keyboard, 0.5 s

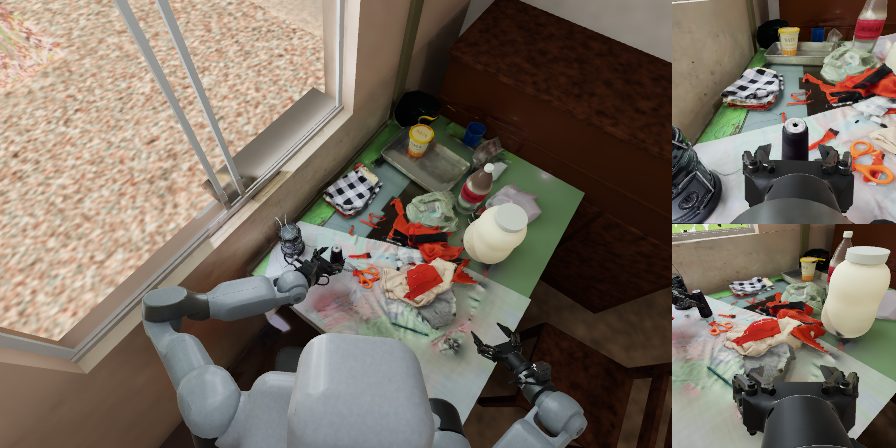R 473 1142 221, -24 59 77, 96 1 29, 89. L 9 1237 509, 47 58 66, 81 0 -58, 78. Camera 1305, 1 89 46, 100 -1 0

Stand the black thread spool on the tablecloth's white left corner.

L> x41
